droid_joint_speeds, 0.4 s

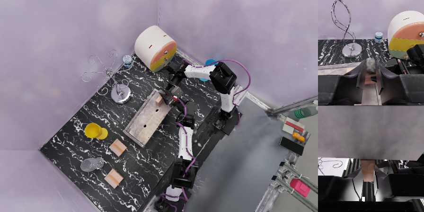R joints 2 118 76 -36 -87 102, 377 -120 186, -3 100 -7, -100 -3 0, 21. L joints -63 118 83 38 -59 1, 379 -107 238, 100 -5 2, -6 -100 4, 22. Camera 207 161 1056, 16 -23 -96, -79 -62 1

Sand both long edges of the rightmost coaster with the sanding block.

[0.00, 0.00, 0.00, 0.00, 0.00, 0.00, 1.00, 0.00, 0.02, -0.01, -0.07, 0.26, -0.01, 1.00]
